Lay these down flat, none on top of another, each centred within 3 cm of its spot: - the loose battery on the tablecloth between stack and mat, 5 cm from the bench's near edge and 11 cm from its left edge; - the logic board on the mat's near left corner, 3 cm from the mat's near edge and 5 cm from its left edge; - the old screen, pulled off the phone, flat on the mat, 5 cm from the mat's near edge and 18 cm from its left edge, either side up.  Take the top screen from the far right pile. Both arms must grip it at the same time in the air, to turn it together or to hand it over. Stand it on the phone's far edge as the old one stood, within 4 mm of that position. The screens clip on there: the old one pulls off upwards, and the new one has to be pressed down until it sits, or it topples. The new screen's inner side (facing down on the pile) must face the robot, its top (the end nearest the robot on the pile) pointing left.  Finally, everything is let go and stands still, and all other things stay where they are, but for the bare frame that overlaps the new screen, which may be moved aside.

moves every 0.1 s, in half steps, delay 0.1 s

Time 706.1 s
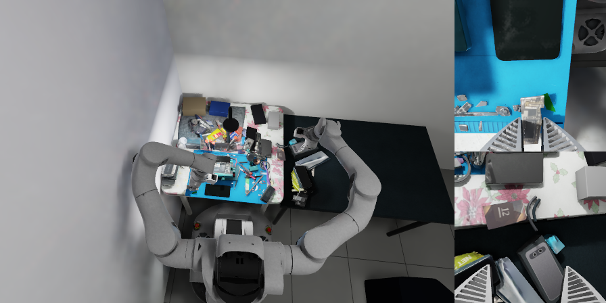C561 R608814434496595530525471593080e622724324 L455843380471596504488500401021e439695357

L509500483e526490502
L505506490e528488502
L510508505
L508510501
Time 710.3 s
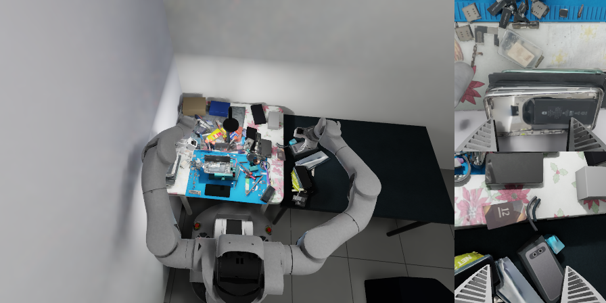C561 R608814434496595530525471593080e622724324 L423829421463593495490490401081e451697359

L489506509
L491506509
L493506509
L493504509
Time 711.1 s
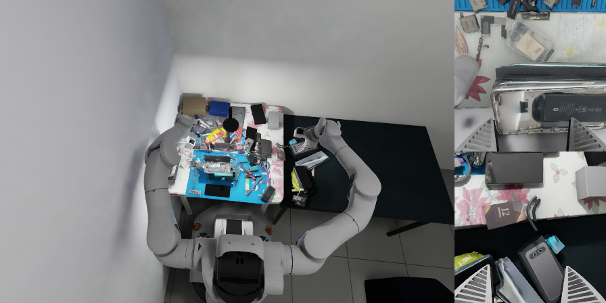C561 R608814434496595530525471593080e622724324 L420831424463593495490490401081e452702360

hold
hold
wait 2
L500502504
L502506506498502500500
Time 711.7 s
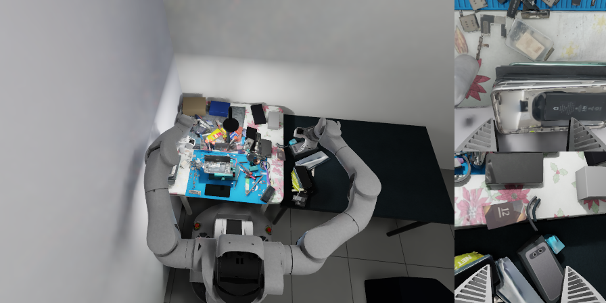C561 R608814434496595530525471593080e622724324 L420831425462592495490490401081e452703360

L503508508
L500508504
L500508502
L500510502
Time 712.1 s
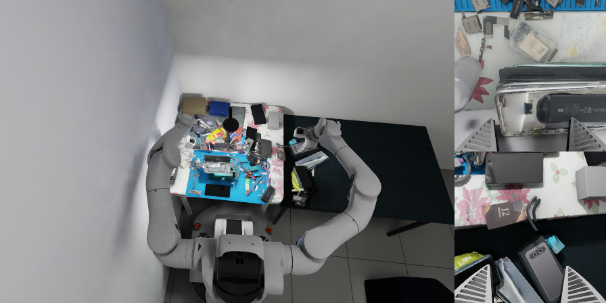C561 R608814434496595530525471593080e622724324 L420832426462592494489489401081e453706360

L500510502500502500500
L500510500
L500508500
L500508500
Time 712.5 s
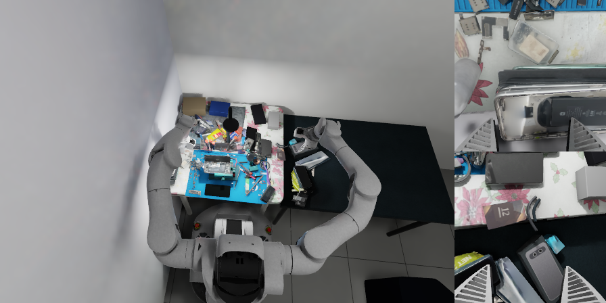C561 R608814434496595530525471593080e622724324 L420834425462592494488489401081e454708360

L500506502
L500506502
L500506504
L500506504
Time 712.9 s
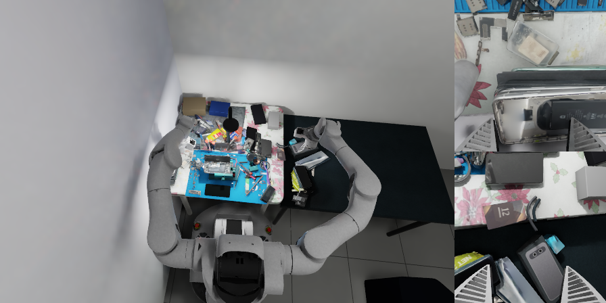C561 R608814434496595530525471593080e622724324 L420835425462592494488489401081e454709360

L500506502
L500500500
hold
L500498500
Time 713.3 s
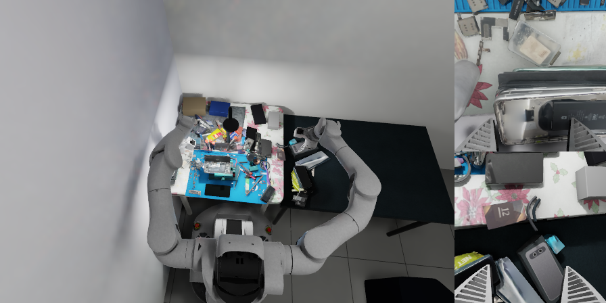C561 R608814434496595530525471593080e622724324 L421835425462592494488489401082e454709360

hold
L498500500500500500495
L496504500500500500495
L498504502500500500492
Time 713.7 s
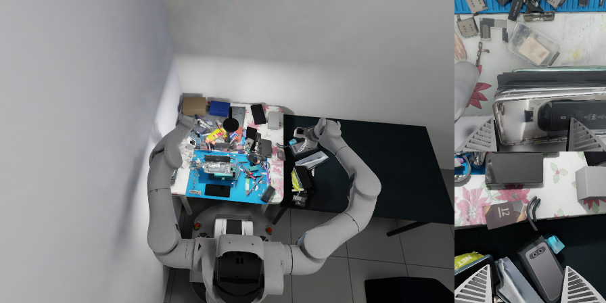C561 R608814434496595530525471593080e622724324 L420835426462592494488489401077e454709360

L498504502500500500495
L500504504500500500492
L502504504500500500494
L504504504500500500492
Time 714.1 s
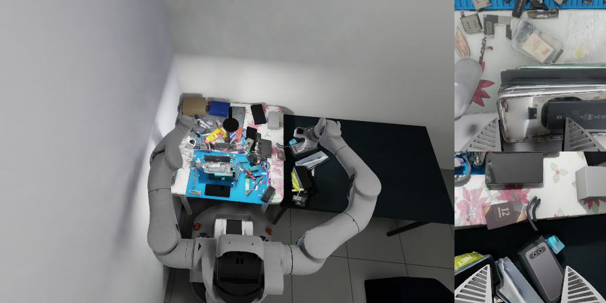C561 R608814434496595530525471593080e622724324 L420835427462592495489490401067e455710360

L504504504500500500495
L504504500
L504506498
L504504498
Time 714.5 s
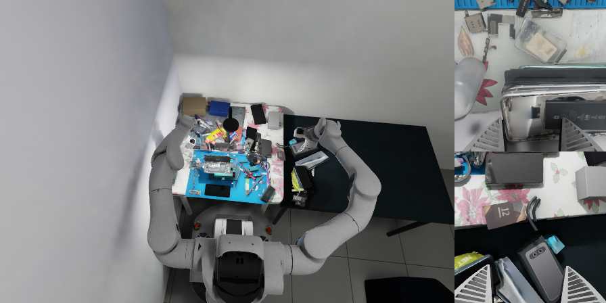C561 R608814434496595530525471593080e622724324 L420835427461592495489490401062e455711360

L504504498
L500500500
hold
hold
hold
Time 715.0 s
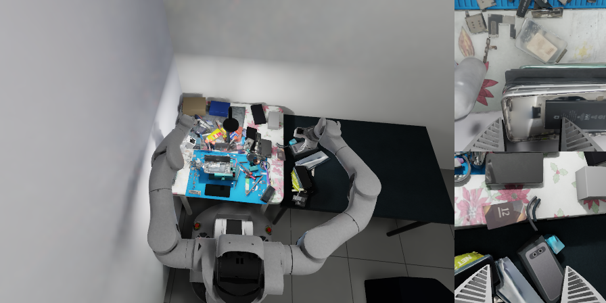C561 R608814434496595530525471593080e622724324 L420835428462592495488490401062e455711360

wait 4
L500486502
L500472506
L499474484504500500515
L498486464506500502515
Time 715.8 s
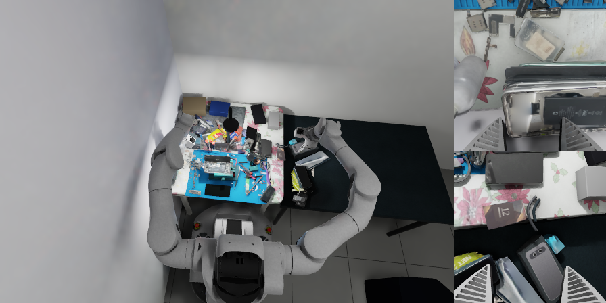C561 R608814434496595530525471593080e622724324 L421833426462592495488490401068e454707360

L493486458506498502510
L493486480
L493488484504498500514
L493492482504498500513
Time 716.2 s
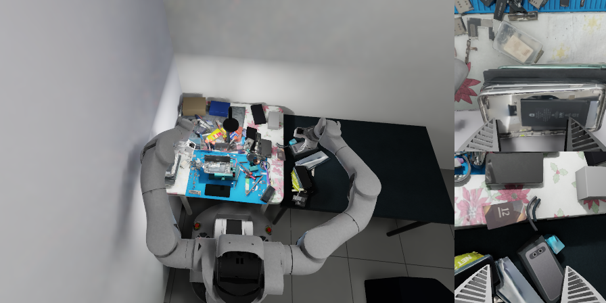C561 R608814434496595530525471593080e622724324 L420832420462592497488492401079e449697359

L493494480504498500508
L493494486
L493494488
L493494490504500502500
